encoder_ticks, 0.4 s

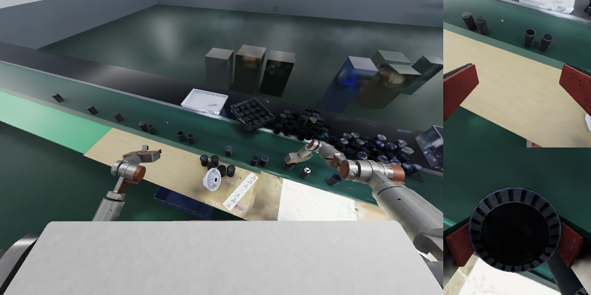R joints 150 -72 -93 8 19 47 -36, 603 -520 59, 14 2 -99, 18 -98 1, 61. L joints -83 -89 104 -112 13 60 -18, 556 422 288, 74 1 -68, 3 -100 2, 84. Torso joints 278. Base. Camera 62 2 1012, 59 0 -81, 0 -100 0
3758,1230,995,2139,2269,2583,1633,61,1098,1040,3235,769,2194,2730,1839,84,278,0,0,2048

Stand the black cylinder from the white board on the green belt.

3759,1228,995,2139,2269,2584,1632,84,1094,1042,3237,754,2191,2748,1840,84,272,0,0,2048
